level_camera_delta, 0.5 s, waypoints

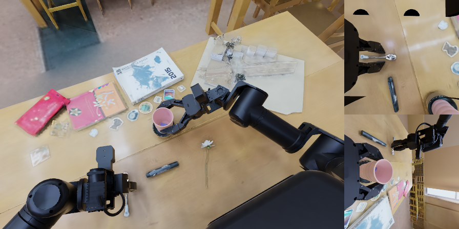R -51 653 278, -88 41 -26, -29 -1 96, 77. L -171 726 44, 1 100 0, 99 -1 14, 32. Camera 741, 0 90 43, 100 0 0

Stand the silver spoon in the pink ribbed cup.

R500500500500500500460 L498500501500499500469
